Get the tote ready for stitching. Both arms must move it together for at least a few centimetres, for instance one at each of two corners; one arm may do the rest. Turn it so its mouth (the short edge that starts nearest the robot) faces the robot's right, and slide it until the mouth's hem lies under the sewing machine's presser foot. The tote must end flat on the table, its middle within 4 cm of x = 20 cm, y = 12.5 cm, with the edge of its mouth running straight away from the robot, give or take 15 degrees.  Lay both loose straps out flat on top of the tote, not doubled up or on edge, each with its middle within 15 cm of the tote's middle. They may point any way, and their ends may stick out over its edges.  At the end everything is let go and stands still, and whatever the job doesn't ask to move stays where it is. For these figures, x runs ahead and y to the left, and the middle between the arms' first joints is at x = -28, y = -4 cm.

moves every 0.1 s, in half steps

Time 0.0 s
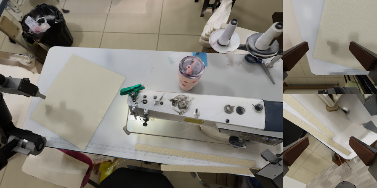C570 R578670243498600504584499554075e613665212 L351672314499600498599500484074e342664268

R482504493498498500460 L506500506500500500460
R463506486498496500460 L513502515502500498460
R425510474496492498460e456508534 L527504527504500498460
R443508481496494498461e483496525 L519502519502500500461e508494506
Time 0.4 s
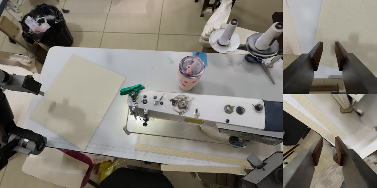C570 R568671239499600502583500556022e608666215 L355672318500600500599500484021e343664268

R488502497500496500478e514488505 L504500504500500500478e502498502
Re522486497 Le500500500
Re522484499 Le500500500
Re522484501 Le500500500
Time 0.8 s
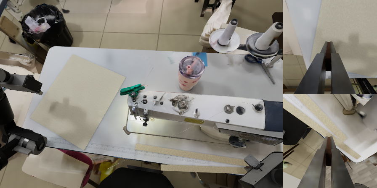C570 R566671239499600502582500558000e610663217 L355672319500600500599500484000e343663269

R451506483496496498500 L519502519502500498500
R389510484496476498500 L538504540504500496500
R364508501500458500500e412488576 L544504544504500496500
R365504513500456500500e420474574 L544506546504500498500
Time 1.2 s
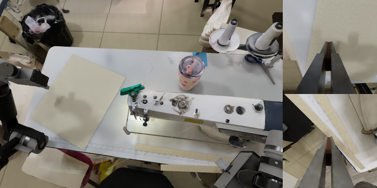C570 R547673237500600500571500570000e596664227 L362673326503600503599498484000e346661270

R371504519498456500500 L544506546506500498500
R369504519498454500500 L544504546506500496500
R369504519500456500500 L544506546504500496500
R367504517500456500500 L544506546504500498500
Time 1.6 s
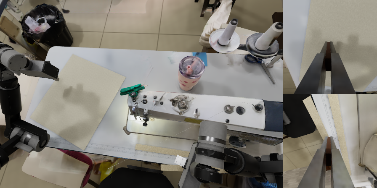C570 R513673243499600500539500592000e572659240 L373675338505600508599496484000e350657274

R367504517500454498500 L544504544504500498500
R369508515502470508500e405496509 L544504544506500496500
R369508511503486520500e419520486 L544506546506500496500
R366510505505494528500 L544506546504500496500
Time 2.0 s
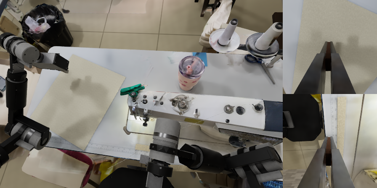C570 R487674246492600502520500598000e553657243 L382676347507599511598495483000e354653276

R368510505506498532500 L544504546504500496500
R370510505504498532500 L544504546504498498500
R370512505504498532500e454532464 L544504544506498498500
R370512503504498532500e454534460 L544504544506500496500
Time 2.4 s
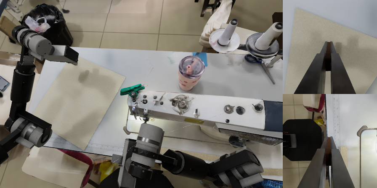C570 R452675248463593507518499598000e541663236 L393678359510598516598493484000e359647279

R368512501502500532500 L544506546504500496500e509466518
R370512501504500532500 L544504546504500498500e507462520
R370512501504498532500 L542504546506500498500
R368514501502498532500 L544508546506500496500
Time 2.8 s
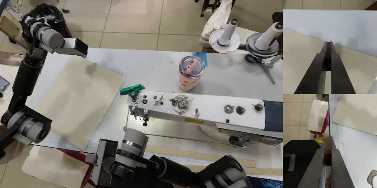C570 R422676250440579511517500599000e531668227 L403679369512597520598491483000e362639283

R368514501504498532500 L542510544504500496500
R376522502504498530500e477508481 L531518530
R382530502503498528500e479506483 L519526517
R426538506499500514500 L508528508e492498504
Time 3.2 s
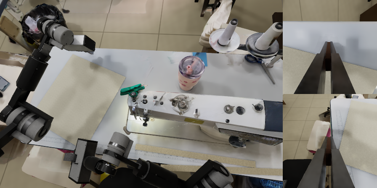C570 R395679252424564513516499599000e524671221 L409684375514597522598490483000e366634285

R464546504 L502524502e484506501
R482534505 L498518502
R492524502 L500510500
R498516500 L500504498
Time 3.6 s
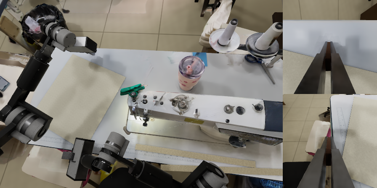C570 R391684253424564513516499599000e521671219 L409687376514597522598490483000e364634285

R502508500
R502506500
R502508498
R502508500
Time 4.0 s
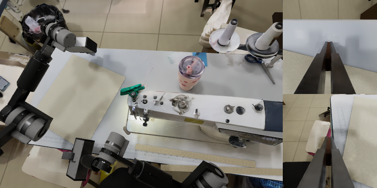C570 R391685253424564513516499599000e521671219 L409687376514597522598490483000e364634285

R502506500
R504506500
R504506500
R502508500
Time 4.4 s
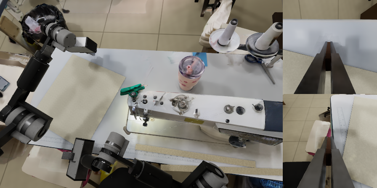C570 R391685253424564513516499599000e521671219 L409687376514597522598490483000e364634285

R502508500
R502506500
R502506498
R504506498
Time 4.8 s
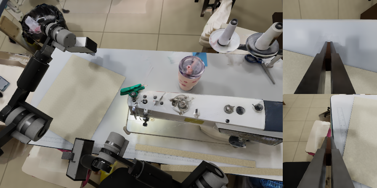C570 R391684253424564513516499599000e521671219 L409687376514597522598490483000e364634285

R504508500
R502508500
R502508500
R504508500
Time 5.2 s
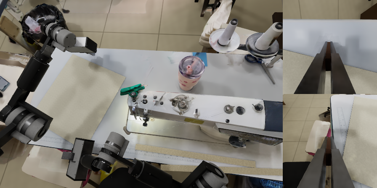C570 R391685253424564513516499599000e521671219 L409687376514597522598490483000e364634285

R504506500
R502506500
R502506500
R502508500
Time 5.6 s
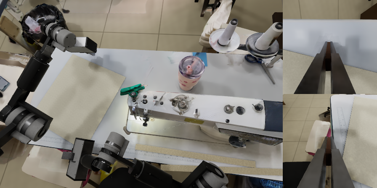C570 R391685253424564513516499599000e521671219 L409687376514597522598490483000e364634285

R502508500
R504506498
R504506498
R502508500
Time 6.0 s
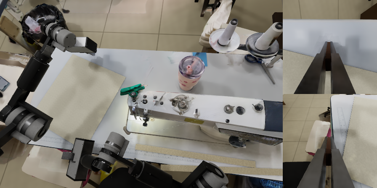C570 R391684253424564513516499599000e521671219 L409687376514597522598490483000e364634285

R502508500
R502506500
R502506500
R504508500
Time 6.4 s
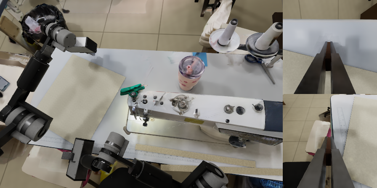C570 R391685253424564513516499599000e521671219 L409687376514597522598490483000e364634285

R504508500
R502506500
R502506498
R504508500
R504508500
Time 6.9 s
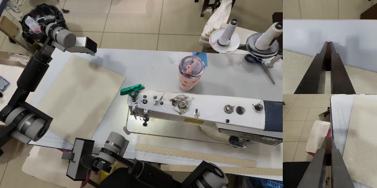C570 R391685253424564513516499599000e521671219 L409687376514597522598490483000e364634285

R502506500
R502508500 L500502500
R502510500 L500504500
R504510500 L500504500
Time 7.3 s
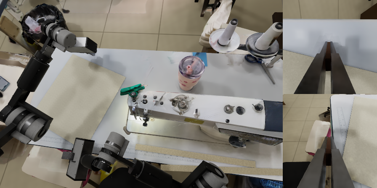C570 R391685253424564513516499599000e521671219 L409687376514597522598490483000e364634285

R504512498 L500504500
R502512498 L500504500
R502510500 L500504500e486504501
R504510500 L500504500e484502503
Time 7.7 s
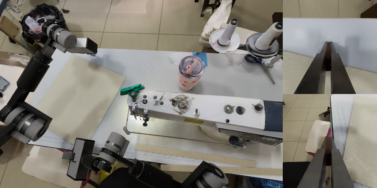C570 R391686253424564513516499599000e521671218 L409688375514597522598490483000e363634285

R504512500 L498504502
R502512500 L500504502
R502512498 L500504500
R504510498
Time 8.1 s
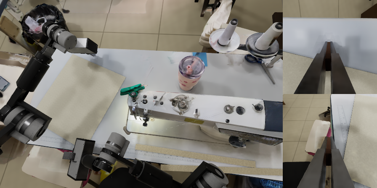C570 R391686253424564513516499599000e521672218 L409689376514597522598490483000e362634285

R504510500 L500504500
R502512500 L500504500
R502512500 L500504500e488504501
R504510500 L500504500e486504501
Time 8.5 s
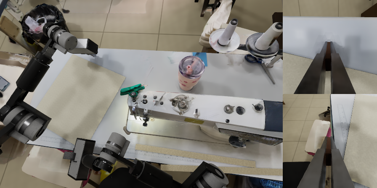C570 R391687253424564513516499599000e521672218 L409690376514597522598490483000e362634286

R504510500 L498504500
R502512500
R502512498 L500504500
R504510498 L500504500
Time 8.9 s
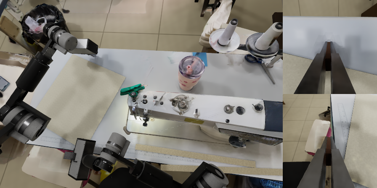C570 R391688253424564513516499599000e521672218 L409690376514597522598490483000e361634286

R504510500 L500504500
R502512500 L500504500
R502512500 L500504500
R504510500 L500504500
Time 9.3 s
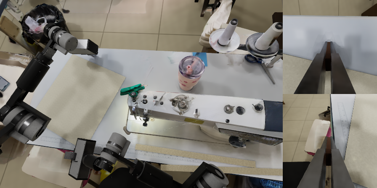C570 R391689253424564513516499599000e521672217 L409691376514597522598490483000e361634286

R504510500 L500504500e488504501
R504512498e504506494 L500504500e488504501
R502512498e504506494 L498504500
R502510500 L500504500
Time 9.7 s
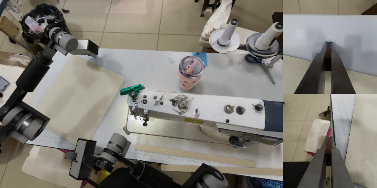C570 R391690253424564513516499599000e521673216 L409692376514597522598490483000e360634286

R504510500 L500504500
R500500500500500500500 L500500500
hold
R504504500
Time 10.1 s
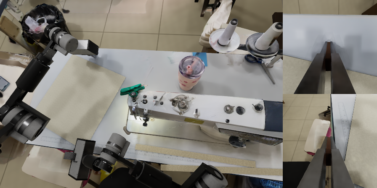C570 R390689253424564513516498599000e521673216 L409692376514597522598490483000e360634286

R506506500 L500498498
R508506500 L500496498
R508504500
R506504500
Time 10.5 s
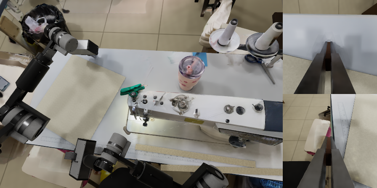C570 R391689253425564513516498599000e521673217 L409692375514597522598490483000e360635286

R506504500
R508504500
R508504500
R506506502
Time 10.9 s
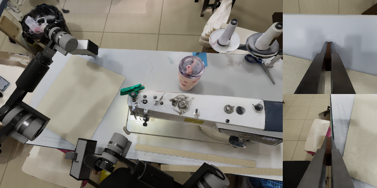C570 R392688253425564513516498599000e522673217 L409692375514597522598490483000e360635286

R506506502
R508504500
R508504500
R504506500
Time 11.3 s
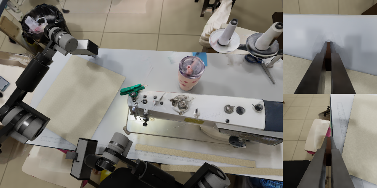C570 R393688253424564513516498599000e523673217 L409692375514597522598490483000e360635286

R502506500
R504506500 L500502500
R504506500
R502506500
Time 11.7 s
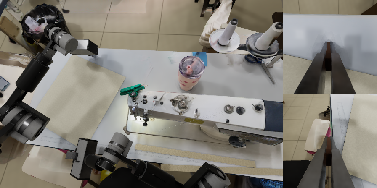C570 R393688253424564513516498599000e523673217 L409692375514597522598490483000e360635286

R502506500
R504508500
R504508500
R502506500
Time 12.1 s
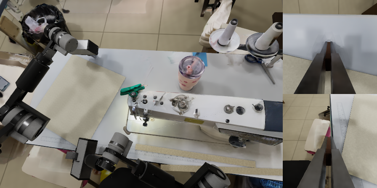C570 R393688253425564513516498599000e523673217 L409692375514597522598490483000e360635286

R502506500
R504508500
R502504500
hold
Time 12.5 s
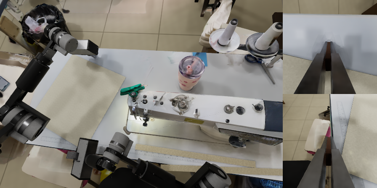C570 R393688253424564513516499599000e523673218 L409692375514597522598490483000e360635286

hold
hold
hold
hold
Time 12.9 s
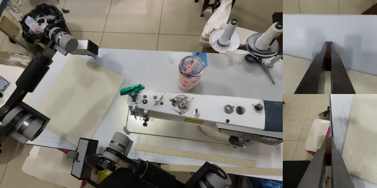C570 R393688253424564513516499599000e524673218 L409692375514597522598490483000e360635286

hold
hold
hold
hold
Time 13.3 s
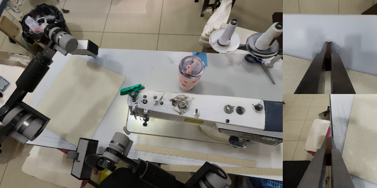C570 R393688253424564513516499599000e524673218 L409692375514597522598490483000e360635286

hold
L500502500
hold
hold
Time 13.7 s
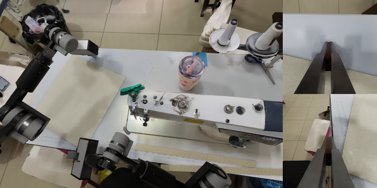C570 R393688253424564513516499599000e524673218 L409692375514597522598490483000e360635286

hold
hold
hold
hold
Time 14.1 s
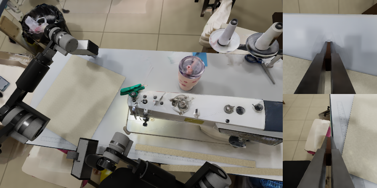C570 R393688253424564513516499599000e524673218 L409692375514597522598490483000e360635286

L500502500
hold
hold
hold
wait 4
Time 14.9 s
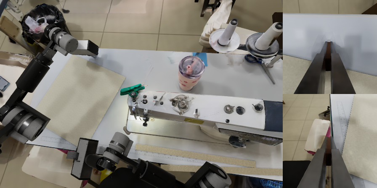C570 R393688253424564513516499599000e524673218 L409692375514597522598490483000e360635286

hold
hold
hold
hold
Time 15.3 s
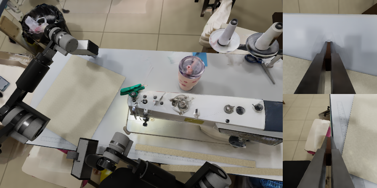C570 R393688253424564513516499599000e524673218 L409692375514597522598490483000e360635286

hold
hold
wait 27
R500506500 L500498500
R500512500 L500496500
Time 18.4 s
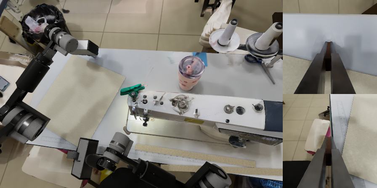C570 R393689253424564513516499599000e524673218 L409692375514597522598490483000e360635286

R502508504 L496496496
R501502510 L494498492
R501502518 L491502488
R503502522 L487502483502500500500
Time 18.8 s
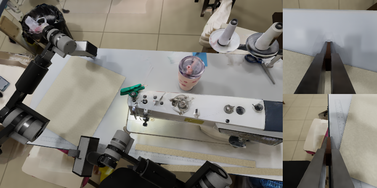C570 R393690256424564513516500599000e524673219 L407692373514597522598490483000e358638285

R509502510498500496500 L483502489
R516500501498500492500 L480502497500500502500
R532500498497500486500 L460502496498500508500
R544502494497500480500 L444500493495500510500
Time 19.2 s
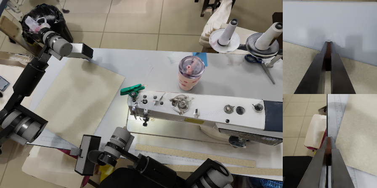C570 R397690256428568511516501599000e524671221 L400692372510597521598494483000e354640284

R548500498497500478500 L438500491494498508500
R500500500500500500500 L500500500500500500500
R500500500500500500500 L500500500500500500500
R545510482495500482500 L482500495
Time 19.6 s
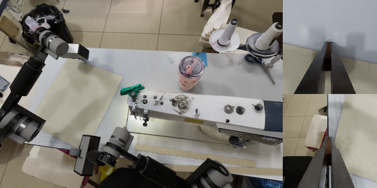C570 R399690255431571510516501599000e524671221 L395692371507598519599496484000e351640284

R549506488497500482500 L492500502
R512494503
R504496500
R502496500
